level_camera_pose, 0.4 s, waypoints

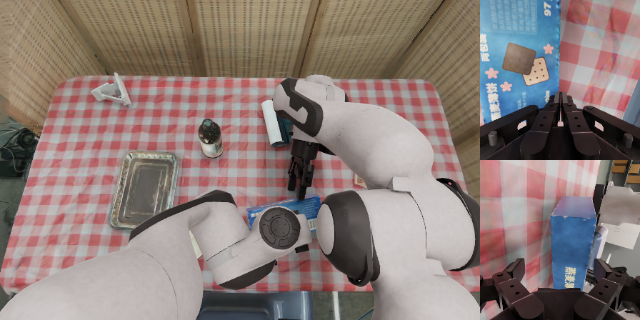R 163 809 208, -17 50 -85, 10 -85 -52, 85. L 65 797 68, 0 100 2, 21 2 -98, 2. Camera 863, 0 93 36, 100 0 0
R541702302483550415510415448085 L516699267500600502521502402002

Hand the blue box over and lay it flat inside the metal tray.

R543702297483550415510415448085 L517702267500600500521500402000
